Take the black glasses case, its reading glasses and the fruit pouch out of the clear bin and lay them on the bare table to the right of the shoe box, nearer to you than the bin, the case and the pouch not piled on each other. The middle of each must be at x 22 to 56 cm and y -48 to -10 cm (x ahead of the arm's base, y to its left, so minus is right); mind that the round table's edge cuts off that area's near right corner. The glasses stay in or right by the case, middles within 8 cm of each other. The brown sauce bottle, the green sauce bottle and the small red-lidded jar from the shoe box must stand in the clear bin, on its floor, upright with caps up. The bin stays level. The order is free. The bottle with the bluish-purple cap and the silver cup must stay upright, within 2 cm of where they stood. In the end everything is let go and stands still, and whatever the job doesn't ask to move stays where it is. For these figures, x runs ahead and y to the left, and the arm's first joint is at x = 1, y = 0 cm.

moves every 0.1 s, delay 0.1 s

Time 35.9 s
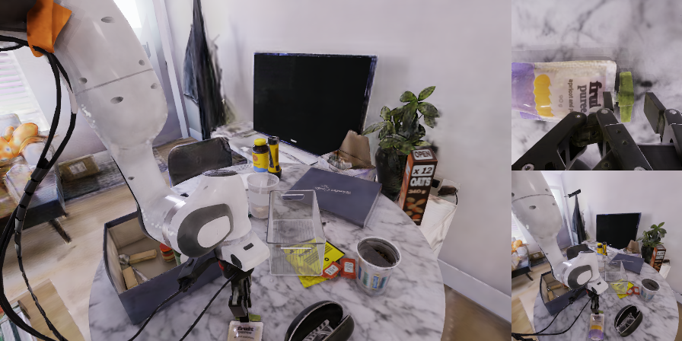C529 R487643337506598479510520597036e428481321

R478426511
R467419517
R460415520
R453417523
R450420524
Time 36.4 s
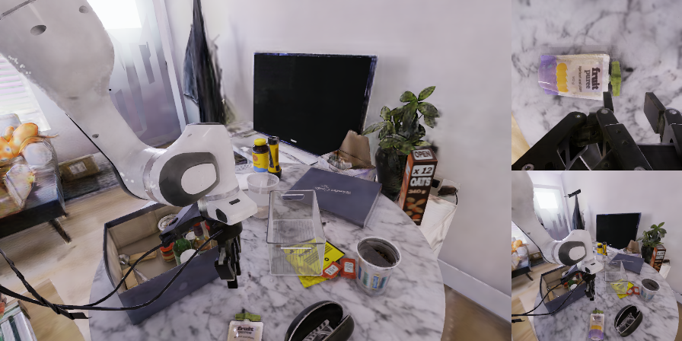C529 R479617344506597479510521597036e413468307

R442432529502497501505
R436443534504494500505
R429460539505490500512
R424474542506488499508
R422485544507487500513
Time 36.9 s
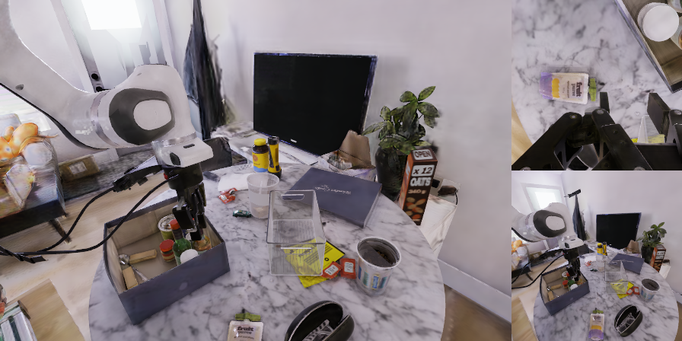C529 R461597357509598484503516599046e399462291

R421492545508487500507
R422495548509487500513
R423496549509488500507
R427503548509488501512
R432510547509488501506
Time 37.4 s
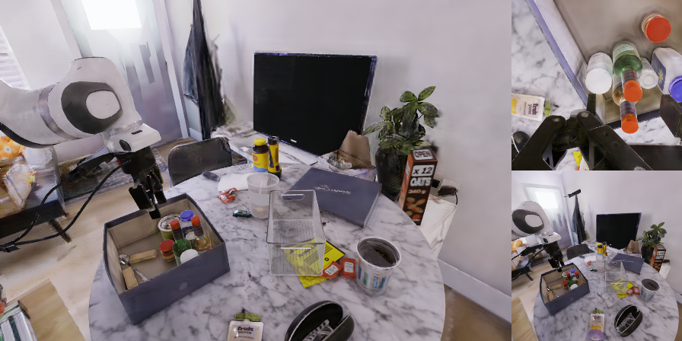C529 R430594377515599497484505599064e393461287

R454531534506492502507
R475551523503496502500
R493568514
R503577511
R507577510
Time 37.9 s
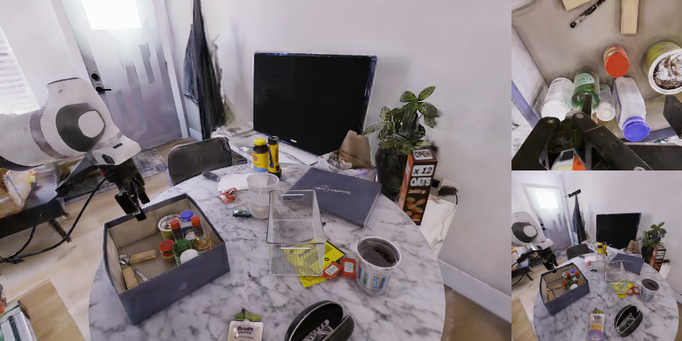C529 R420605384516599505476499597070e394462296

R508575511
R508560513
R507546515
R505529515
R503517514
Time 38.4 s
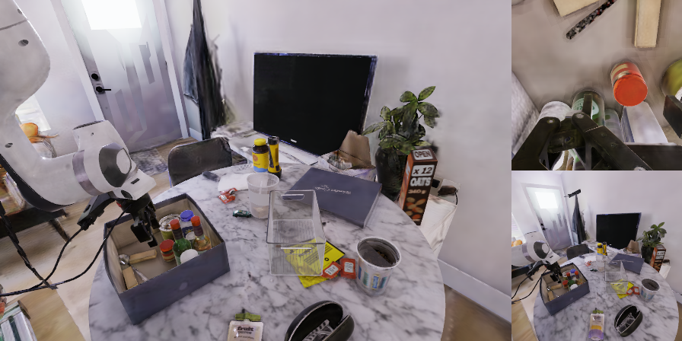C529 R422626383514599504477500597070e402469317

R502509513
R501506511
R501505510
R501505509
R501505507
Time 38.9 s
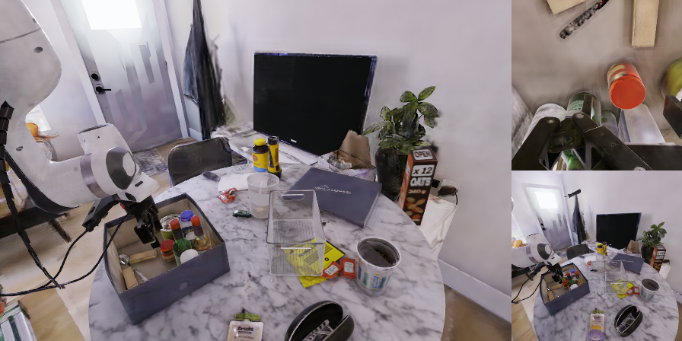C529 R422628385514599504477499597070e403471320

R501505505
R501504502
R501502501
hold
hold
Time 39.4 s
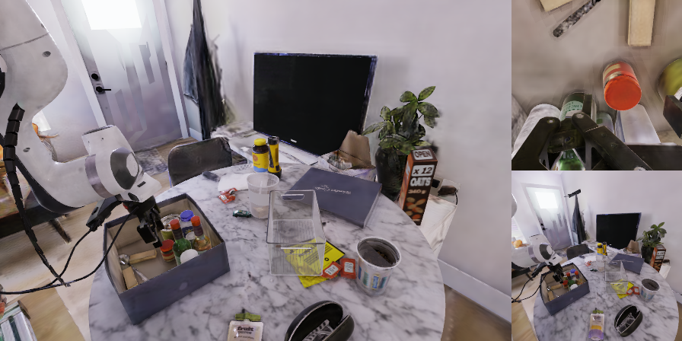C529 R422630387514599503477500597070e403472323

R499498499
R499498499
R499498499
R499498499
R499498499
R499498499
R499498499
R499498499
R500498499
R500498499
R500498499
R500498499
R499499498
R499499498
R499500498
hold
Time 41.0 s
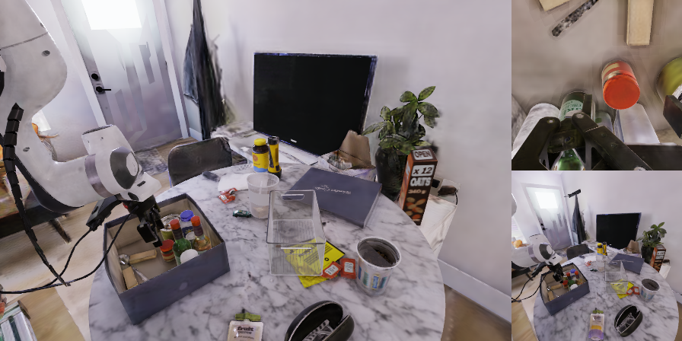C529 R422629387514599504477500597070e403472323

hold
R502506502
R505513504
R506521505
R508529507
R508536508
R508539509
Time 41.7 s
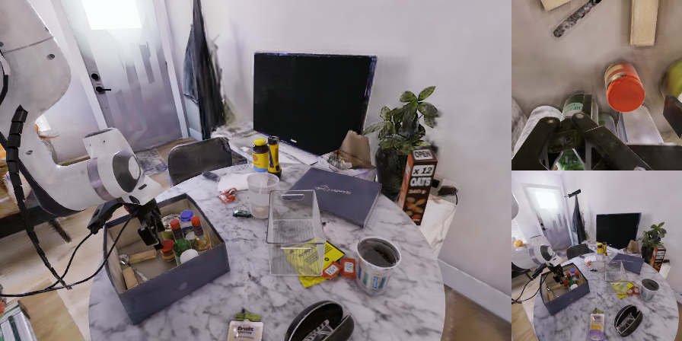C529 R423633386514599504478499597070e404474326

R507538510
R507536510
R506527509
R506520509
R505514508
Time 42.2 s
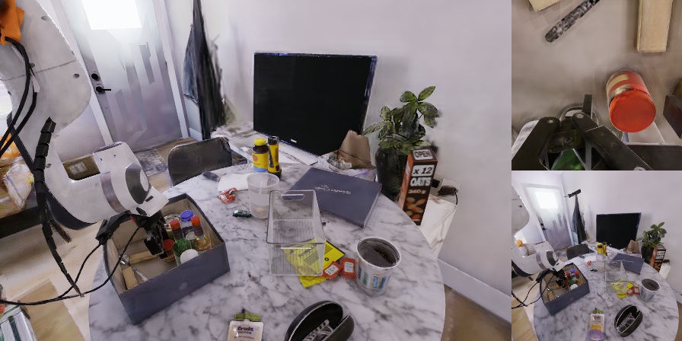C529 R424641387513599503478500597070e405479333

R505510508
R505509507500499499460
R504509506500499499460
R504508505500499499460
R502507504499499500460
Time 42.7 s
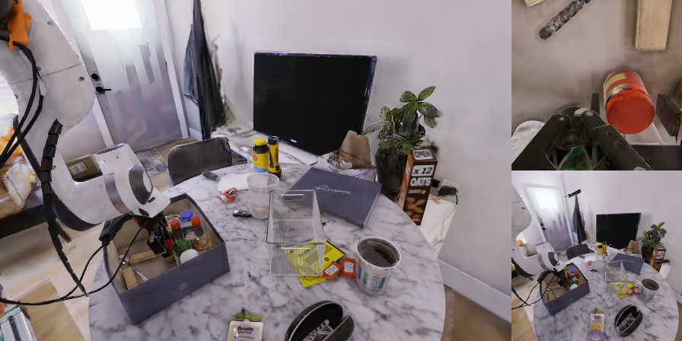C529 R425643388514599503477500597048e405481335

R501505502499500500460
R500503500499500500460
R499503498499500500460
R499503498499500500460
R499503497
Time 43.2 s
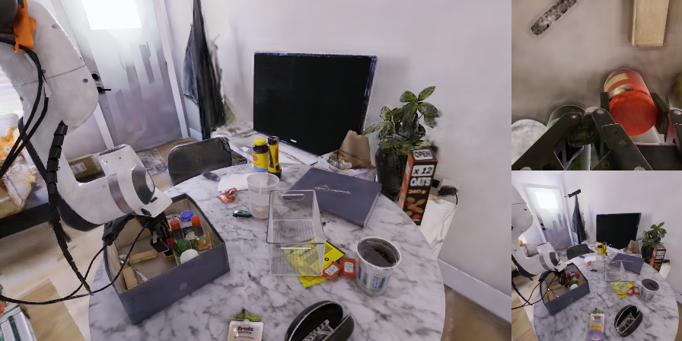C529 R426643389514599504477500597042e405481335

R499503497
R499503497
R499503497
R498496496
R498490495
R498470494
R497450493
R498423492
R500403489
R501391484
R500387479
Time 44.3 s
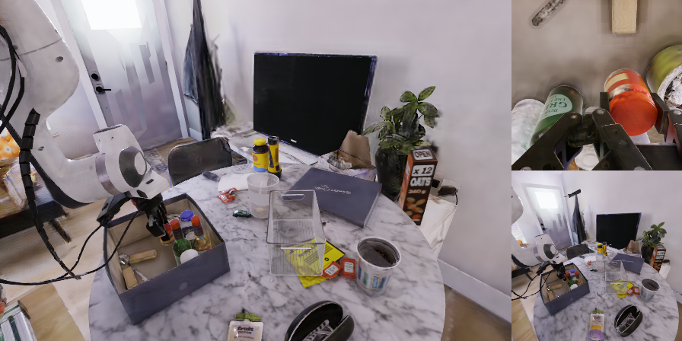C529 R426624393514599504479499598042e403472321

R508393476
R517401475499500501490
R541429474499504501490
R562455476499508501490
R578479479498510502490
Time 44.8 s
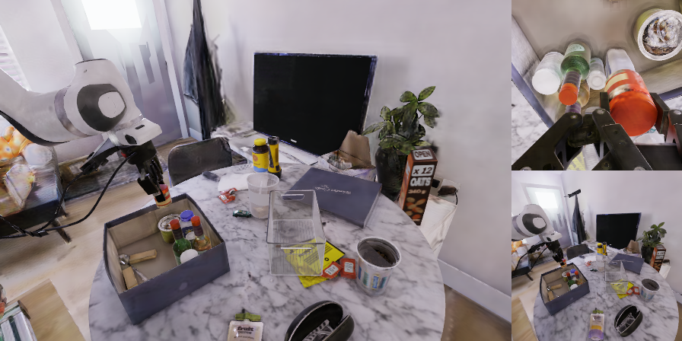C529 R434594391516599504482499598042e395462297

R584493484498511503490
R585500489498511503490
R584502493498511503490
R583505496498511503490
R583507498498511503490
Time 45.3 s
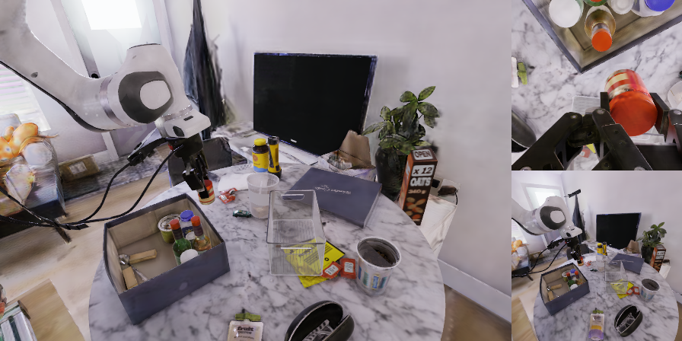C529 R470590385517599501501498600042e403464301

R583512499498509504490
R583516499498507504490
R583522500498504504490
R582527501499501504490
R574529502499499504490
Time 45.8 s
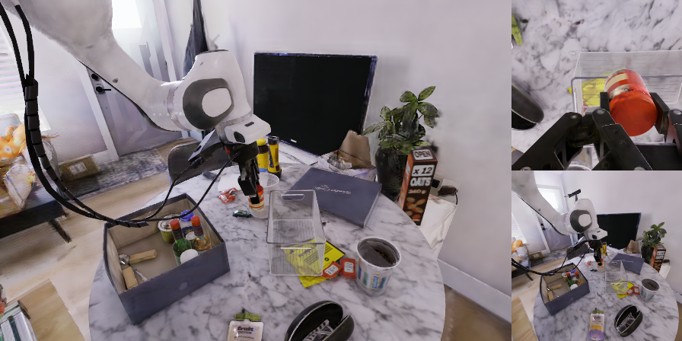C529 R503597382517599498512500599042e417472313

R567529503500498503490
R549522504500498503490
R534515506501498503490
R518505507501498503490
R507497507502498503490
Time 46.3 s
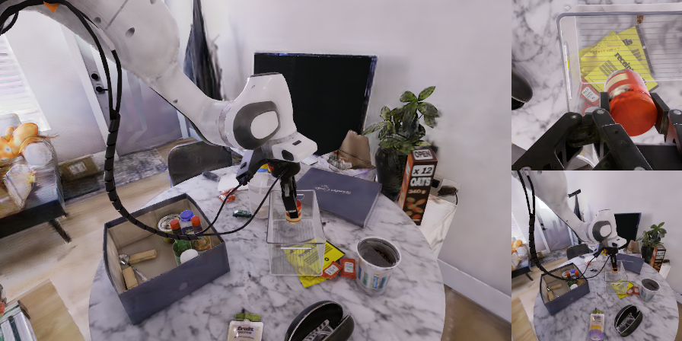C529 R522608381517599496513502599042e429482322

R500492505502498503490
R497490503502498504490
R496491502502498504490
R495491501501498504490
R495492500501498503490
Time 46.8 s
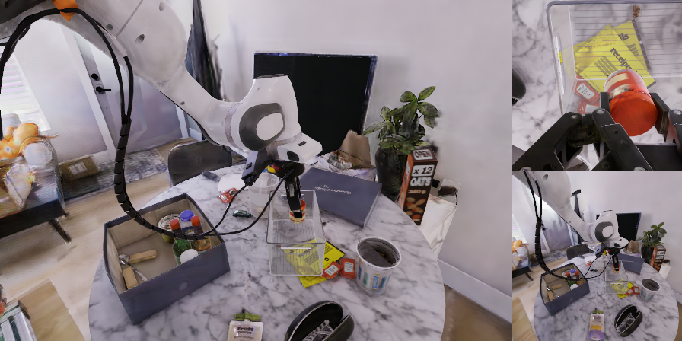C529 R524608382516599497512501599042e430484323

R495494500
R496495499
R496496498
R497497498
R497498498
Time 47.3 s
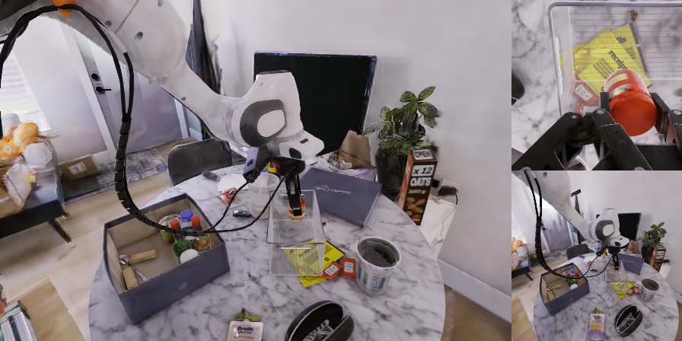C529 R523606383514599498510500599042e430483323

R497500498
R497501498
R498502498
hold
hold
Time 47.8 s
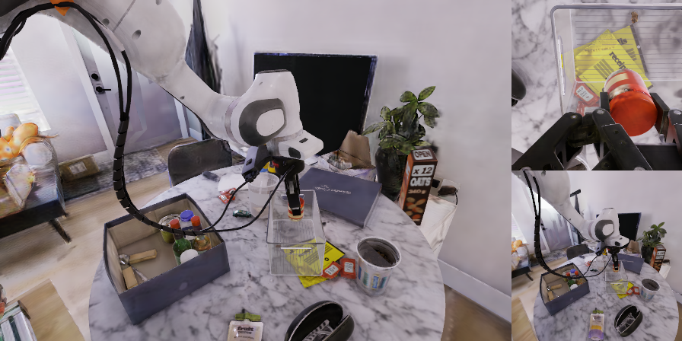C529 R522606382514599498510501599042e430483322

hold
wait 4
R502506502
R502511502
R503528503
R504543504
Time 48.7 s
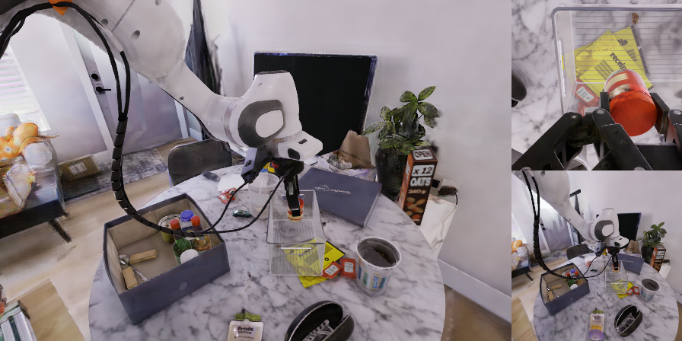C529 R522607382514599498510500599042e430483323

R505560505
R506570505
R507572505
R508569505
R510554506
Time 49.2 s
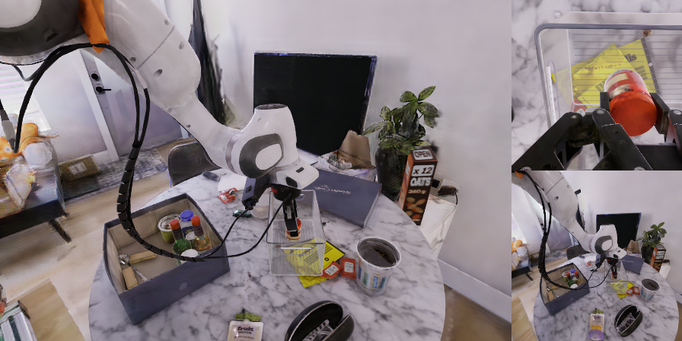C529 R521626381514599498510501600042e435490327

R511541508
R511530509
R510523509
R509521508
R508520507
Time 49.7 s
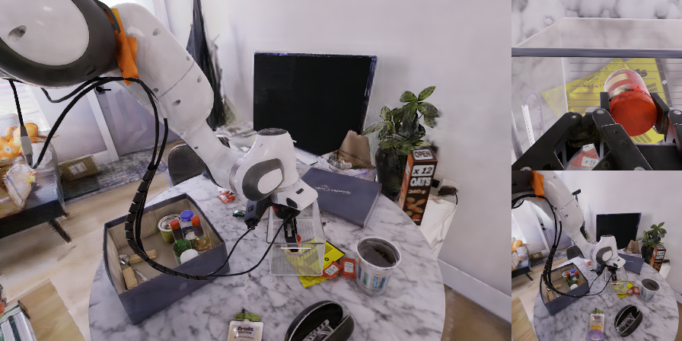C529 R521638381514599498510501600042e439498331

R508517506
R508514506
R508511506
R508509507
R507508506500502500522
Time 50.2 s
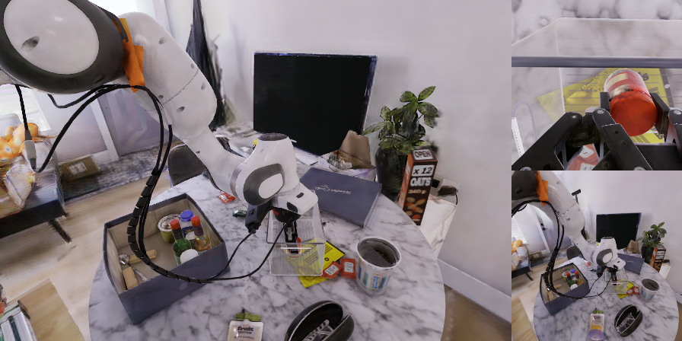C529 R521641382514599498510501600042e440500332

R505506504500501500522
R502504502500501500522
R500501500500501500515
R499499499500501501506
R498498499
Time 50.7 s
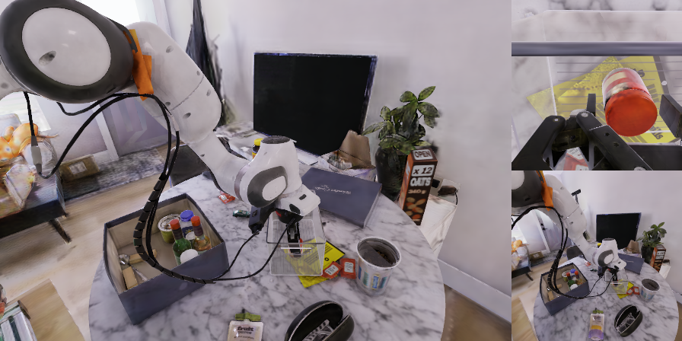C529 R523643383514599498511500599064e441503333

R498498498
R498499498
R497499498
R497499498
R498498499
R498498499
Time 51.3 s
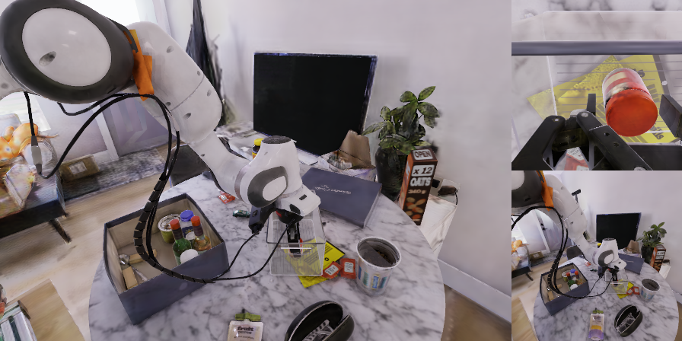C529 R523643383514599498511500599064e442503333

R499498499
R499498499
R499498499
R499498499
R499498499
R499498499
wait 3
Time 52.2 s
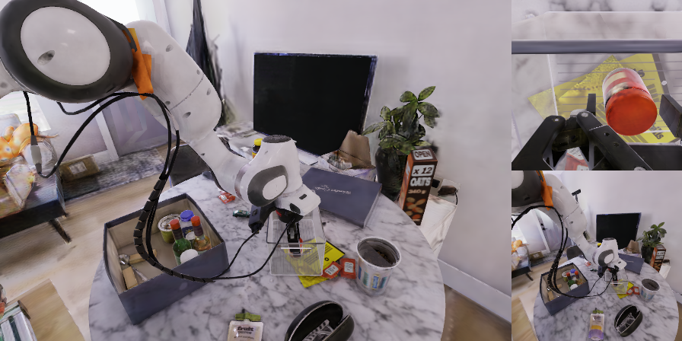C529 R523643383514599498512500599064e441502333

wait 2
R499493499
R499486499
R499466500
R498448499
R497427498
R496414497
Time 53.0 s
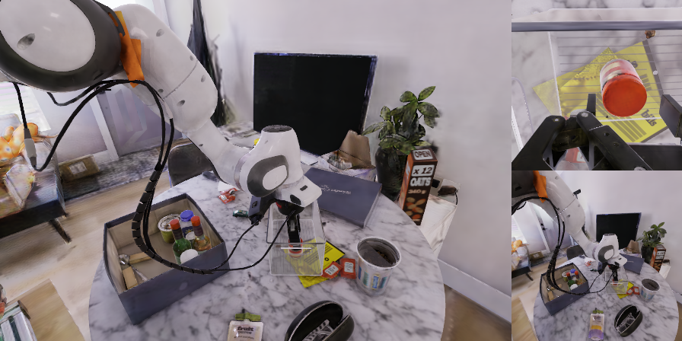C529 R524631384513599499512499599064e438496329

R489408494
R481408493
R456431491498496500500
R434452490498493502500
R416475488498492503500
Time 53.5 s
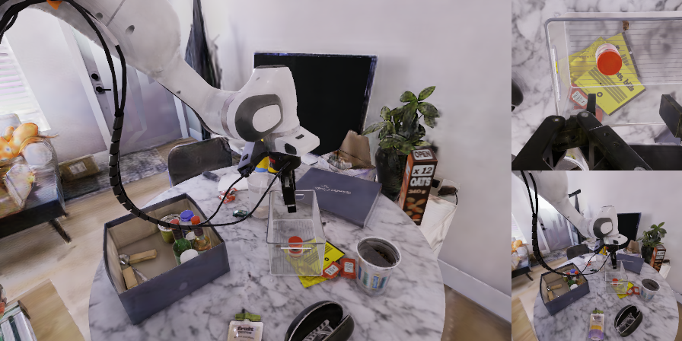C529 R517602384512599500511499599064e427480320

R408487487498492504500
R406491487498493504494
R408491487499494503494
R409489488499495502493
R410488488500495502500
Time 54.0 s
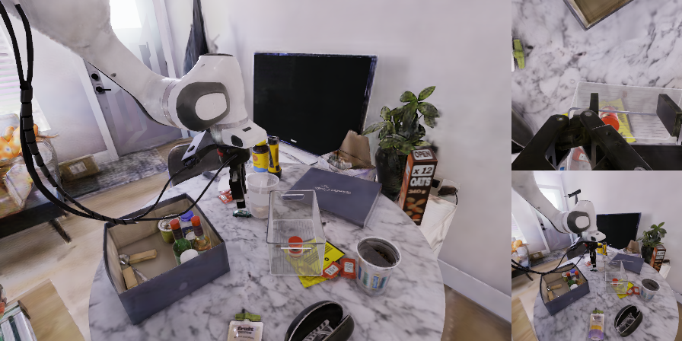C529 R483597383503600499500501600058e412469310

R421496489500495502500
R431504490501496501500
R457513493
R479518498
R495514502502502499500
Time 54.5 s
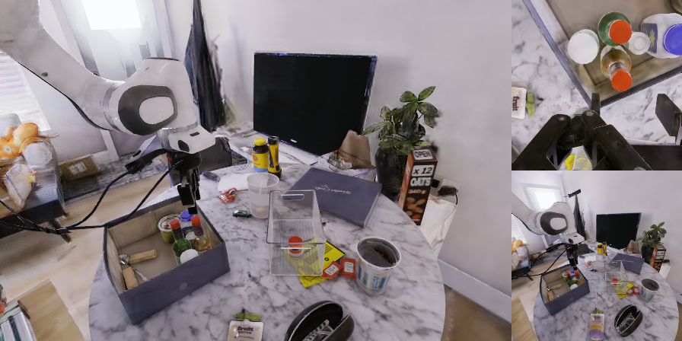C529 R455598379499600498492502600057e402463300

R503509506502502499500
R506504509502502499500
R507503510502502498500
R507503510502502498500
R507503510502502498500
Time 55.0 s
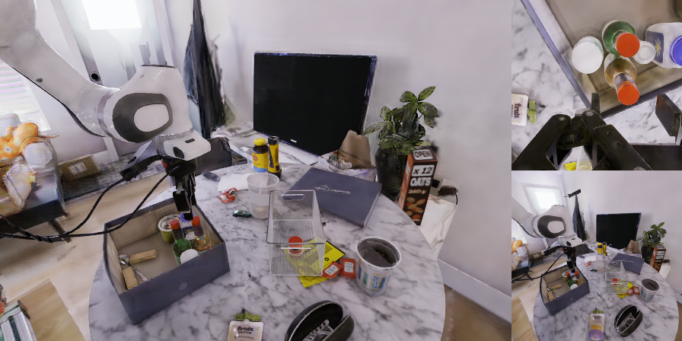C529 R453600378499600498492502600057e401463300

R506504509
R504504506
R503503505
R503501504
R503499503
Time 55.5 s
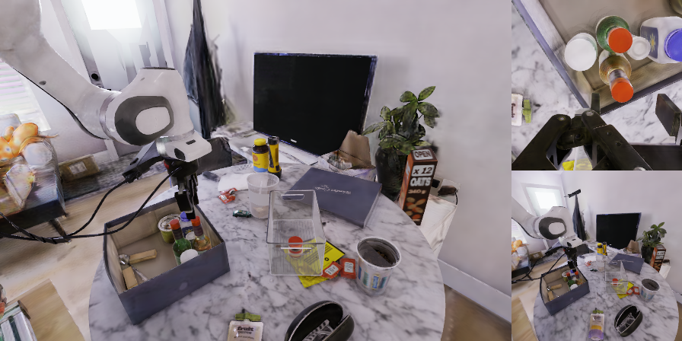C529 R454601380500600500494500600057e402464301

R502499501
hold
R500499498
R500499498
R500499498
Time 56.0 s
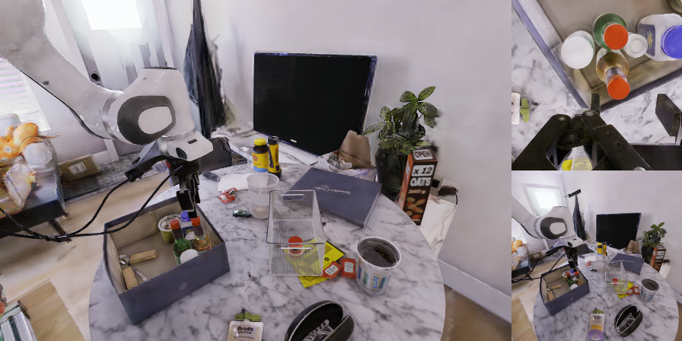C529 R455601381500600500494500600057e403464302

R499499498
R499499498
R499499498
R499499498
R499499499
R499499499
R499499499
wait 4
R500506500
R500513499
R500523499
R500533500
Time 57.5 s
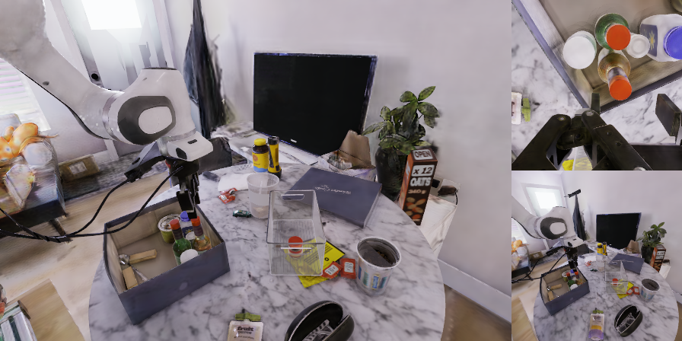C529 R455602380500600499493501600057e403464303

R501536501
R501536502
R502527502
R502517502
R502510503502500500460
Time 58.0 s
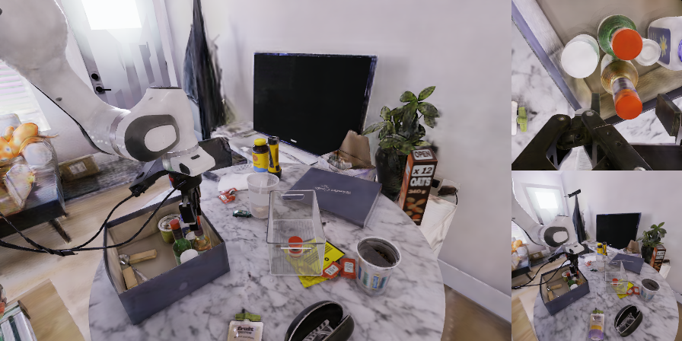C529 R454611379500600498493502600057e406466308

R502506503502500499460
R502505503503500499460
R502505503502501499460
R501505501502501500466
R500505500501500500476
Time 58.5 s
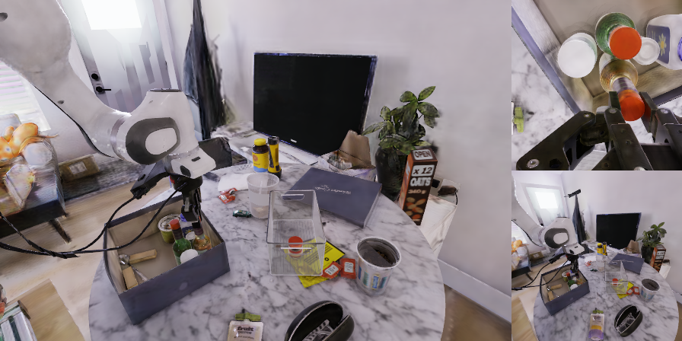C529 R455612380501600499493501600024e407467309

R500505500501500500476
R500505500501500501476
R500505499
R500504499
R499504499
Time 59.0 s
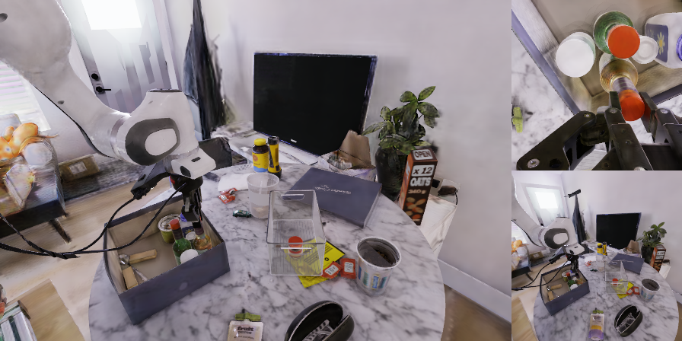C529 R455612380501600500494500600024e407466309

R499504499
R500497498
R500490496
R501469495
R501448495
R501421495
R500399496
R505389499
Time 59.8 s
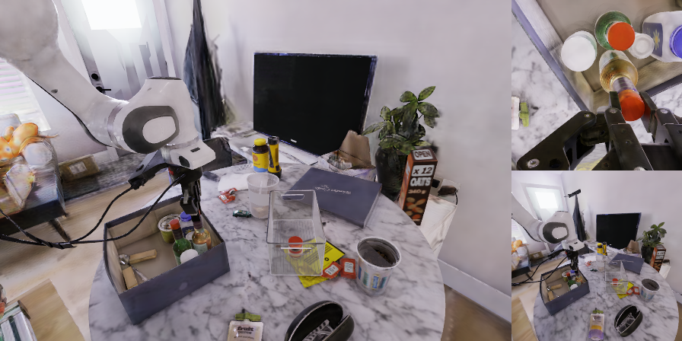C529 R456603380500600499495501600024e404465304

R509388500
R531414512
R552442523
R570472534
R580494542497498501490
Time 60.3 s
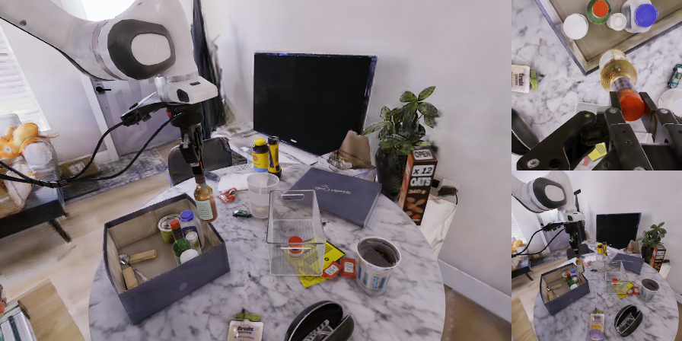C529 R464571384502600502495498600024e398462293

R585506549497498502490
R586509553497498503490
R585507555497498503490
R585503556498498503490
R579499553499498502490
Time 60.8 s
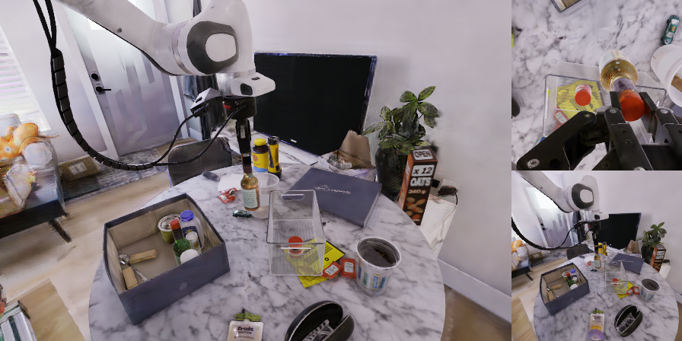C529 R494575398502600501496499600024e415471313

R573497550499497502490
R556494540499497502490
R541492532499497502490
R524489522500498502490
R512485515500498502490
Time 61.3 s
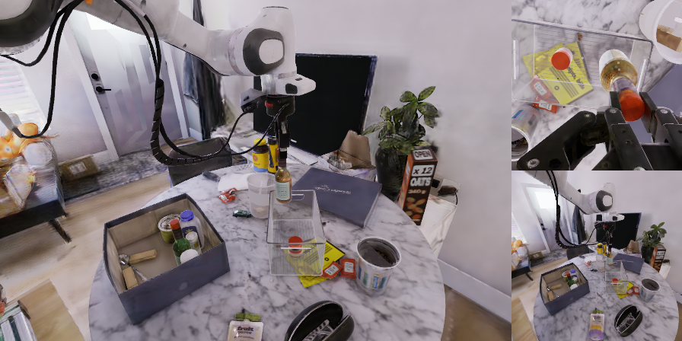C529 R517579411502600499496501600024e430487328

R504483509500498502490
R501482505500497502490
R499482503501498502490
R499483502501498502490
R499486501
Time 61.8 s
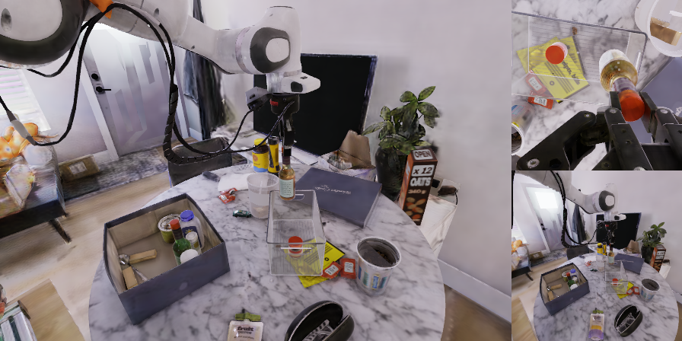C529 R519578413502600499495501600024e433491331

R499491500
R499496500
hold
R499502500
R499502500
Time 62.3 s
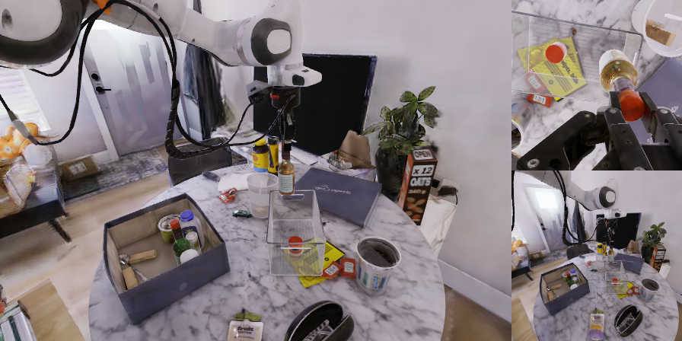C529 R519575414500600500494500600024e433491331

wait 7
R499506501
R499512501
R500528502
R501542504
R501556503
R501564503
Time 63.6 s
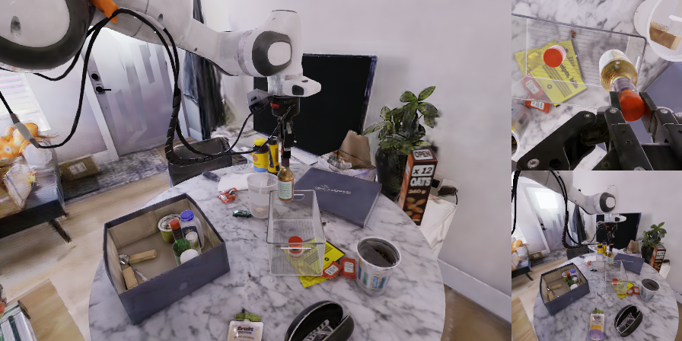C529 R519583414499600499494501600024e434493332

R501564502
R501561501
R501546501
R501533501
R501520502
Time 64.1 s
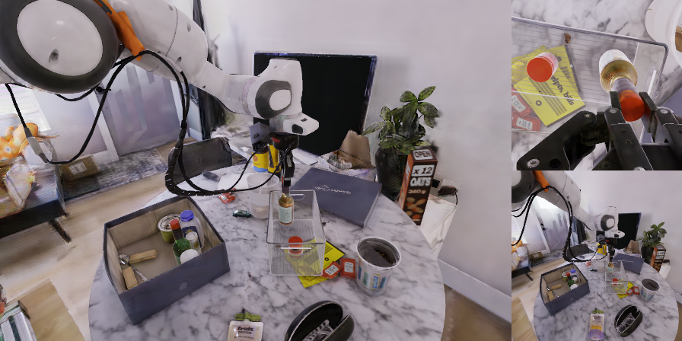C529 R519606414499600499494501600024e437500336

R501513502
R500511501
R500511501
R500508500
R500505501
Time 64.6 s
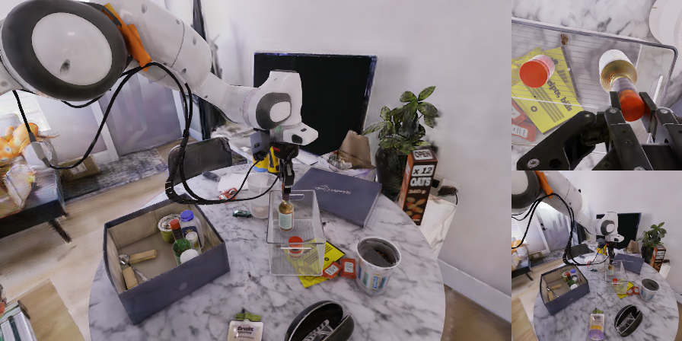C529 R519611414500600499494501600024e438503337

R500504501
R500504501
R500504501501499499531
R500504501501499499531
R500504500501499500531
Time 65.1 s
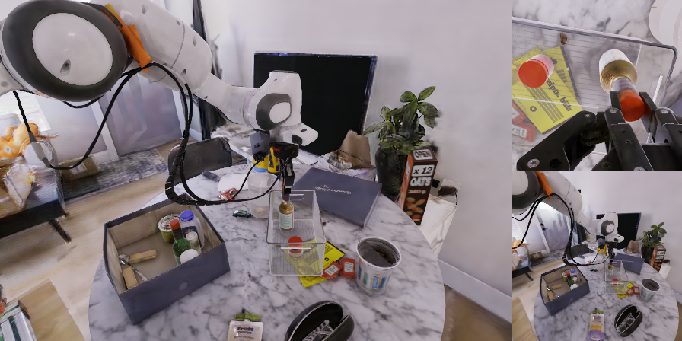C529 R519612414500600499494501600028e438503337

R499503498500500500522
R500502498500500500513
hold
hold
hold
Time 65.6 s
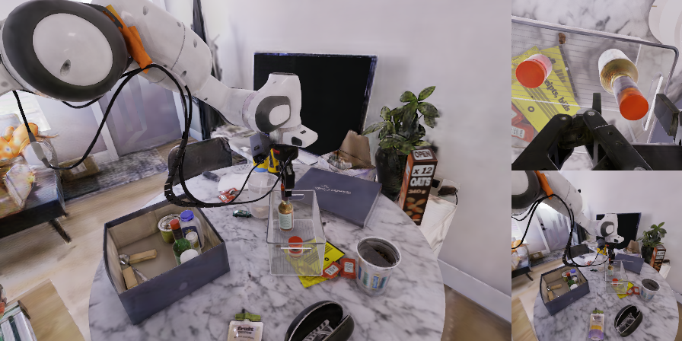C529 R519613414501600500494500600055e437502337

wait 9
R499493500
R498486500
R496468499
R494451499
R473445488
R454446478
R432463465497500501500
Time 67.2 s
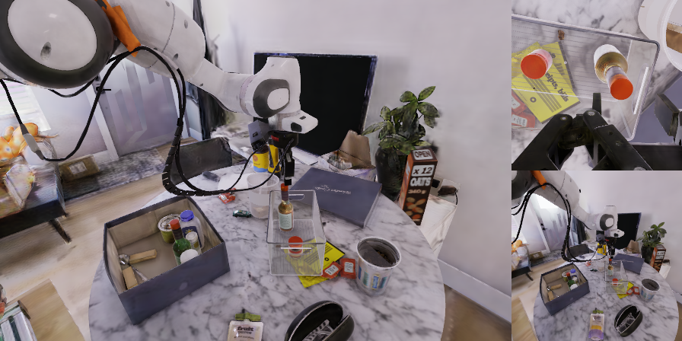C529 R518601415501600502493498600055e434496334

R418480455497501501500
R412492449497501500500
R411498446498502499500
R411499444498502499500
R412497444499502498500
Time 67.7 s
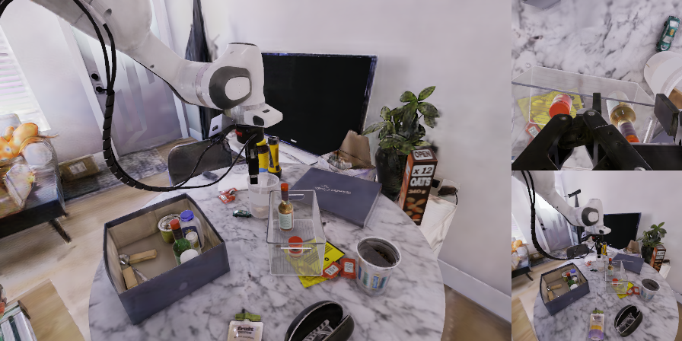C529 R487595403498600500491500600055e418476321

R414495445499502498500
R415494447500502498500
R417493448500503497500
R419493449501503497500
R430502455501503497500
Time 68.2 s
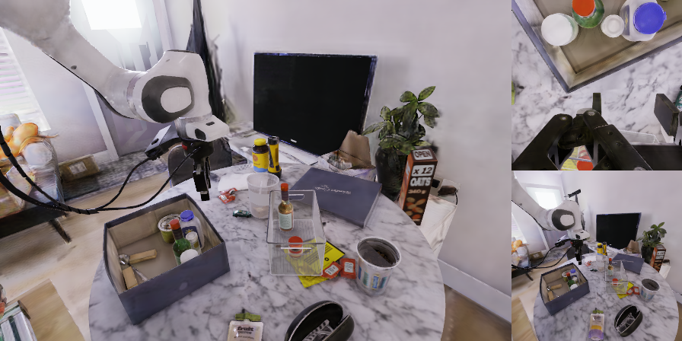C529 R459595389498600499491501600055e405466306

R441511461501503497500
R464516473501503497500
R482519484501503498500
R495512493500503498500
R501506499
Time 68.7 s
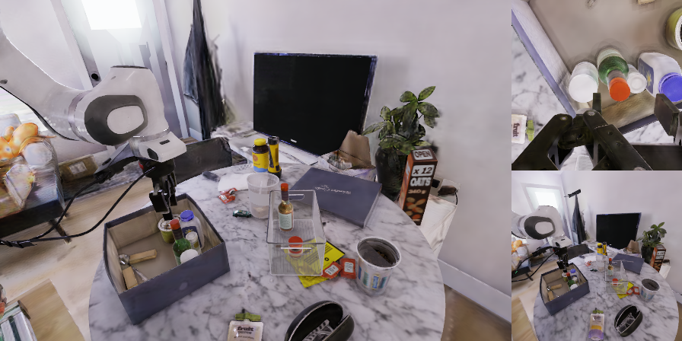C529 R440600377499600500491500600055e396462295

R503501503
R504500504
R504500504
R504500504
R503500503
